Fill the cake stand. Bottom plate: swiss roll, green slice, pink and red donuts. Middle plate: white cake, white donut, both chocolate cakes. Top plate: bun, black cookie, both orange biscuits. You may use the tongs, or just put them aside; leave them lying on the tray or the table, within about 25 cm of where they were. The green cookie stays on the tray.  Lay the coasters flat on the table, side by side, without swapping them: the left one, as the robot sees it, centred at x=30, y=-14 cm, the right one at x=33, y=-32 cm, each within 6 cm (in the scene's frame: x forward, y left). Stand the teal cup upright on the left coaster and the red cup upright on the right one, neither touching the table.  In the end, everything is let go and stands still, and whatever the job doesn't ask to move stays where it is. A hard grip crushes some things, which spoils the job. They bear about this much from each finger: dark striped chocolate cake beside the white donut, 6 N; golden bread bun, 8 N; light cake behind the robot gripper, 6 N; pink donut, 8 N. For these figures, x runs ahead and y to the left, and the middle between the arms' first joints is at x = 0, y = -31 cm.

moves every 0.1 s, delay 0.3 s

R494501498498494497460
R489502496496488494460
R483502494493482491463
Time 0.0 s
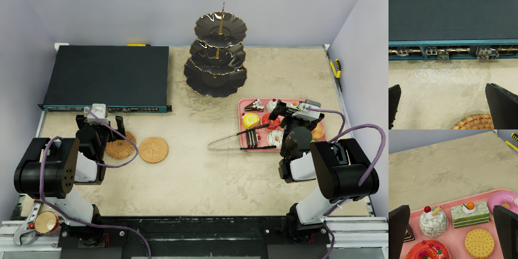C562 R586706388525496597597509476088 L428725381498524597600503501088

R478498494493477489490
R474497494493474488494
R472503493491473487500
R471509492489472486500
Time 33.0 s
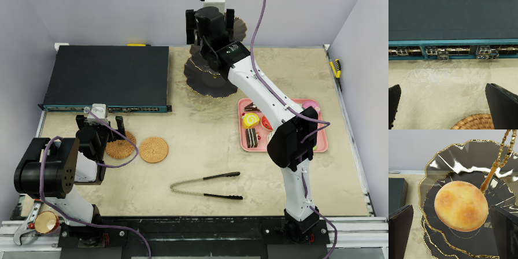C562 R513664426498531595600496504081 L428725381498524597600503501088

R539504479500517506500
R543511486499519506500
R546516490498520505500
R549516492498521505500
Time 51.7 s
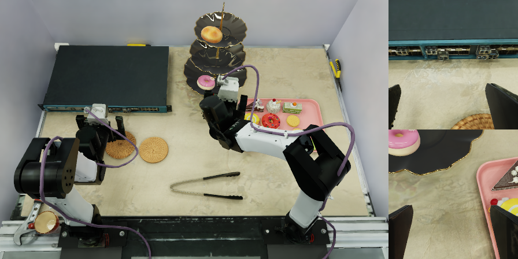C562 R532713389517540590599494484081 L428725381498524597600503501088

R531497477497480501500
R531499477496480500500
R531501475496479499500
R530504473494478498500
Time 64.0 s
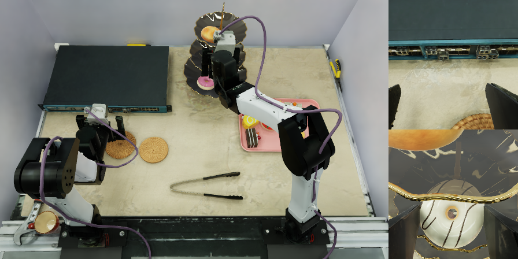C562 R522695423495529596600499505072 L428725381498524597600503501088

R505504501
R504504500
R504504499
R503504499
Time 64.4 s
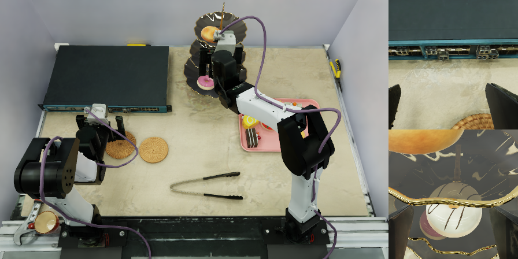C562 R522695423496528596600500505080 L428725381498524597600503501088

R502504499
hold
hold
hold
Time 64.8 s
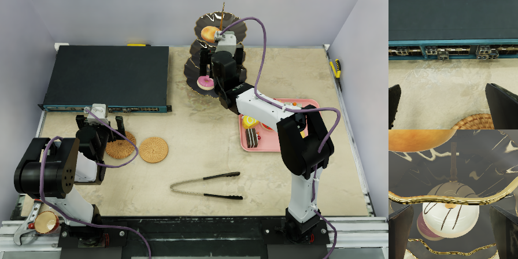C562 R523695423498528596600499503080 L428725381498524597600503501088

R500493496
R500485493
R500480483
R500476473
R502471462
R499466454
R502468451503498502500
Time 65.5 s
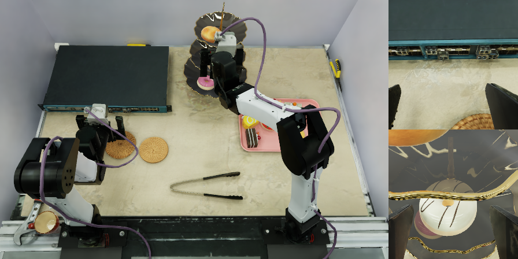C562 R524697422499529596600498502080 L428725381498524597600503501088

R507474452502498502500
R519484459500497502492
R526490466500496502492
R532496475499495502484
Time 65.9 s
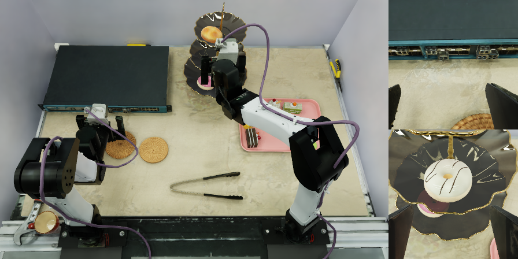C562 R525692410498529596600497503080 L428725381498524597600503501088

R534500483499492502487
R534500489499491502490
R531500491500489502500
R527498490501487502500
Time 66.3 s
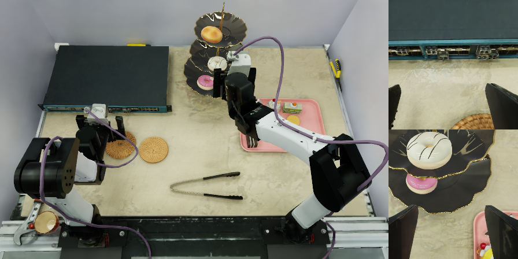C562 R534693400497531595600497504067 L428725381498524597600503501088

R525497491502486502500
R525497491502485502500
R524497491502485502500
R523497491502484502500
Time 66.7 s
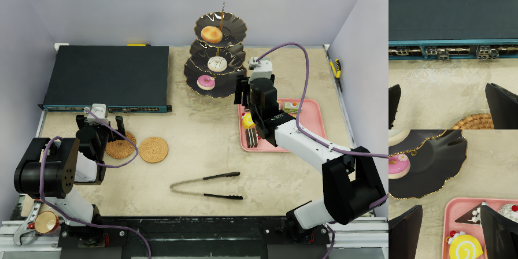C562 R549698397495536593600497506061 L428725381498524597600503501088

R522498491502484502500
R521498491503484501500
R521498491503483501500
R521498491503483501500
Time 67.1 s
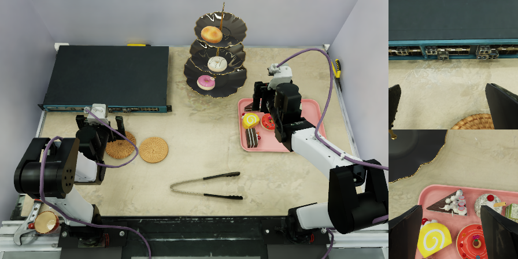C562 R563703395489540591599498512061 L428725381498524597600503501088

R522497492503483501500
R521498491504483501500
R520500491503482500500
R520504490502482500500
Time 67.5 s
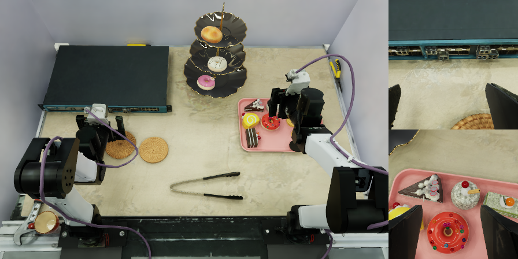C562 R575708392484542589598500518061 L428725381498524597600503501088

R518506491501482500500
R508506493500484500500
R503505494500484501500
R500502495501486501500
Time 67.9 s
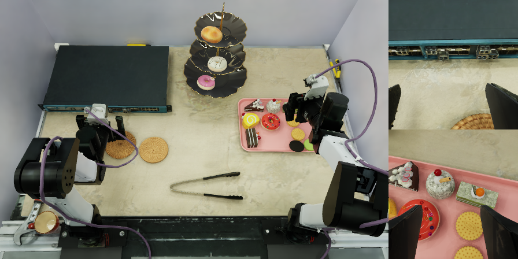C562 R588710390478542588597500524061 L428725381498524597600503501088

R502501497501487501500
R504499498501489501500
R498495500502490501500
R494495501502491501500
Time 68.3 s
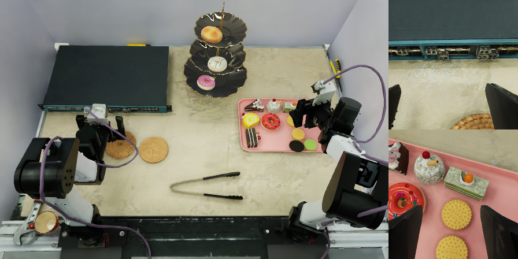C562 R594714388472543585595501531061 L428725381498524597600503501088

R492495502503491501500
R493498502502492501500
R494499502502493502500
R495499503503494501500
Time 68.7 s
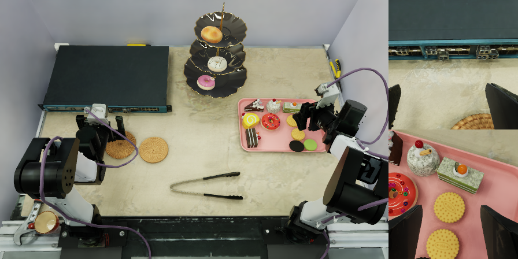C562 R596717387469544584594501534061 L428725381498524597600503501088

R495497503504494501500
R494495503504494501500
R493494502503494501500
R492494501503494501500
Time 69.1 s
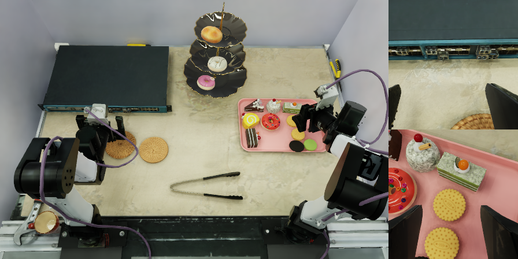C562 R597719387468545583594502535061 L428725381498524597600503501088

R491494500503494502500
R491494500503494502500
R492495500502495502500
R495496500501496501500
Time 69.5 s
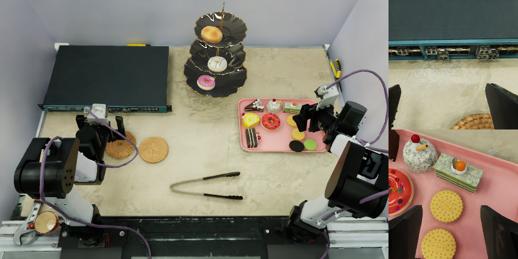C562 R597719387468544584593501536061 L428725381498524597600503501088

R497497500
R499498500
hold
hold
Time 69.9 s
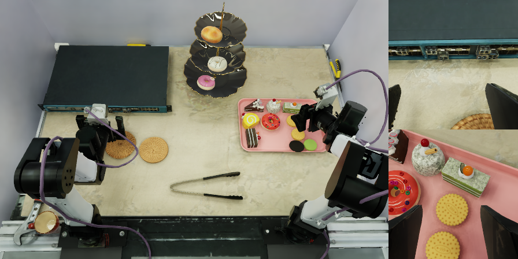C562 R595718387463542583592501540061 L428725381498524597600503501088

hold
hold
R501499501
R501498502
R501498502
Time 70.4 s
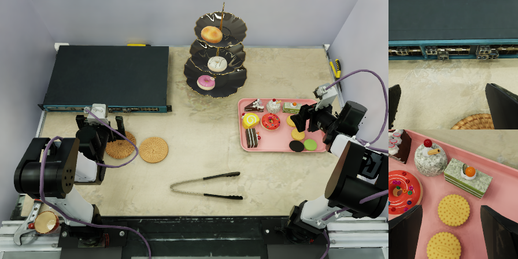C562 R595718387462542582591501541061 L428725381498524597600503501088

R501499501
hold
hold
hold
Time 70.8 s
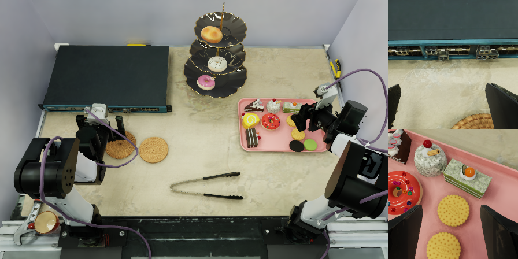C562 R595718387462542582591502541061 L428725381498524597600503501088

R498510506
R496519512
R496529513
R497533512
R499527509503502499500
R500524505504502499500
R498520502503502499500
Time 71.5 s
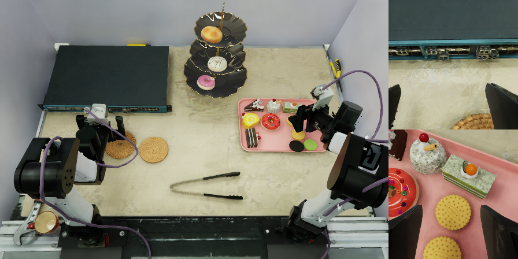C562 R594724389461544581591503541061 L428725381498524597600503501088

R498518501503501499500
R498511500
R498507499
R497504498501501500492
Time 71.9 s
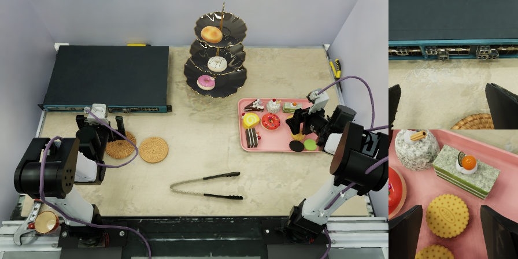C562 R595732391462544582591502541061 L428725381498524597600503501088

R497504497501501500492
R496505496500501500484
R497505497499501500484
R498503499499501500484
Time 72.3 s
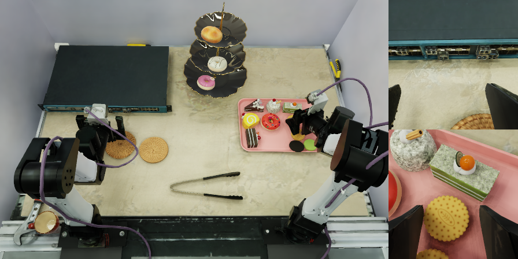C562 R595733392463542583591501541056 L428725381498524597600503501088

R499502499499501500484
R500502499499500501492
R500502499499500501492
R500496499499500500492
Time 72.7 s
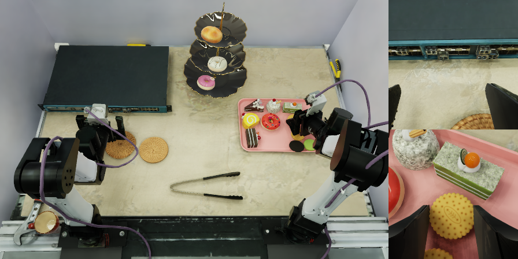C562 R594733391464542583592500540045 L428725381498524597600503501088

R500490499
R500479499
R500469498
R500459500
R501452504
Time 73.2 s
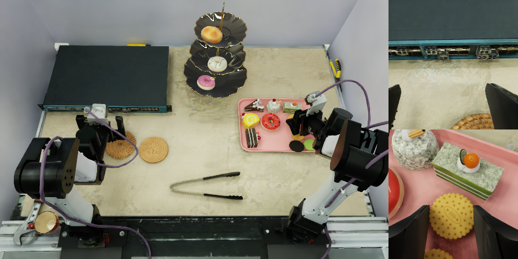C562 R594733391464542583592501540045 L428725381498524597600503501088

R502463505
R501477503
R500489500
R500491500
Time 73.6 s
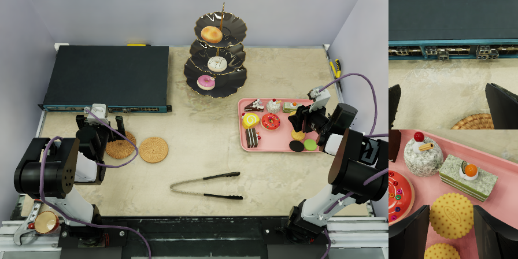C562 R594725391464542583592501539045 L428725381498524597600503501088

R501489502
R501488503
R502487504503499499490
R502487505504499499490
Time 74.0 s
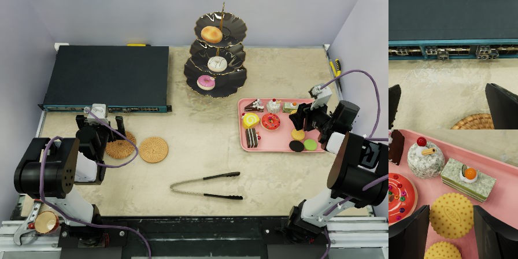C562 R594723390464544582592503539045 L428725381498524597600503501088

R501490503503499499490
R500496501
hold
hold
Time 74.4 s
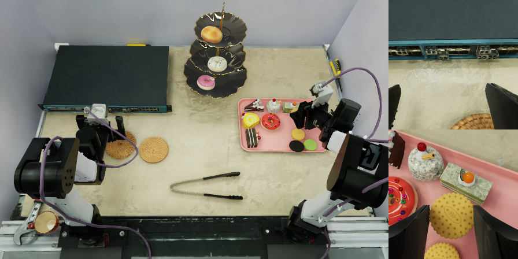C562 R594721391464543583592502539045 L428725381498524597600503501088

hold
R492490506501498501490
R483479512502497501490
R477469518502497502490
R472464519502497502490
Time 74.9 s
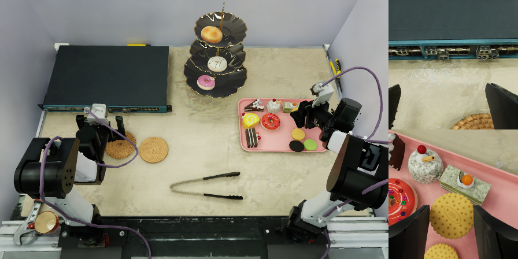C562 R594720391464543583592501539045 L428725381498524597600503501088

R475466518501498503490
R477470517
R478473516498501503490
R477474517497501503490
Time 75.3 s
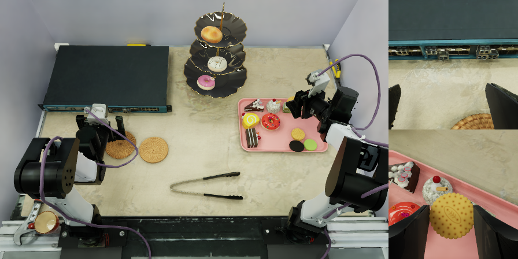C562 R587710397458538582589499546045 L428725381498524597600503501088

R478472517498501503490
R479472518498501503490
R479474518498501503490
R478477518497501503490
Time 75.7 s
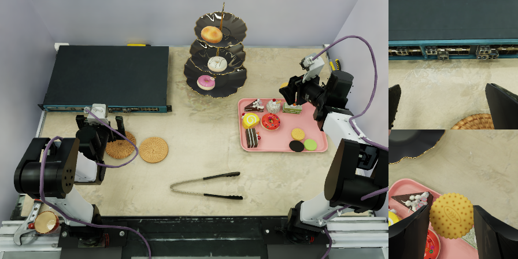C562 R579699403454536582587499549045 L428725381498524597600503501088

R478480519496501503490
R478484520495501503490
R479487521495501502490
R479488521495501502490
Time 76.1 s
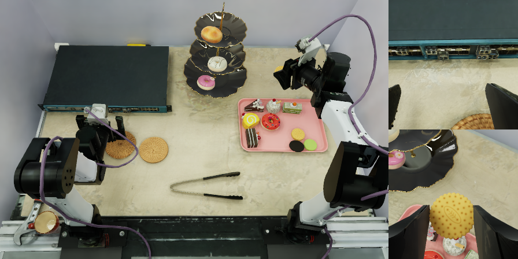C562 R571685409451531581585497552045 L428725381498524597600503501088

R479487522495500502490
R478486522495500503490
R478486522495500503490
R478487522495501502490
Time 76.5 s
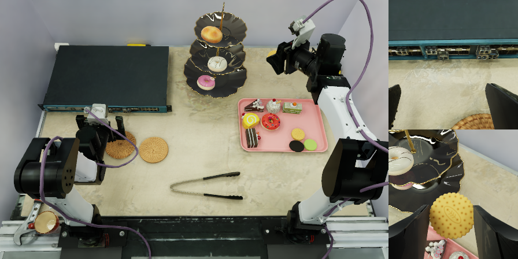C562 R563674415448529580583497555045 L428725381498524597600503501088

R477489523495501502490
R476490525495501502490
R476496528494501502490
R475502532494502502490
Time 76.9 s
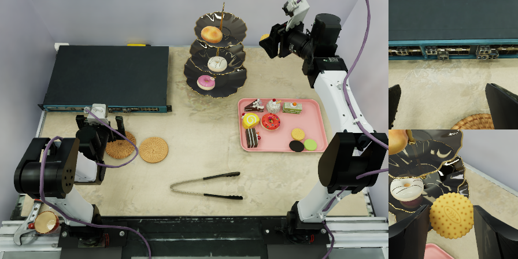C562 R557665420444526579581497558045 L428725381498524597600503501088

R476512534493502501490
R476519535493503501490
R477525536493504500490
R479526536493504500490
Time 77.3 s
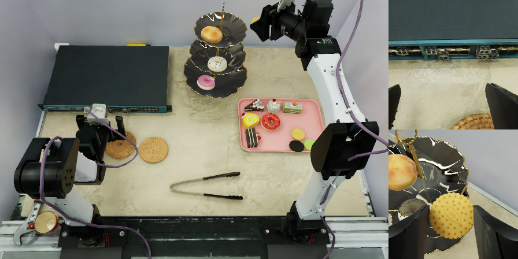C562 R549655427441523578579497561045 L428725381498524597600503501088

R486523528494504500490
R489524524495504500490
R491524521495505500490
R490521521496504501490
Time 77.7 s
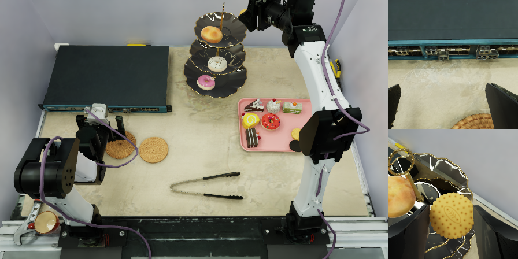C562 R540656438440525576578498562045 L428725381498524597600503501088

R490524519496504501490
R493528515495504500490
R496528512495504500490
R497523511496504500490
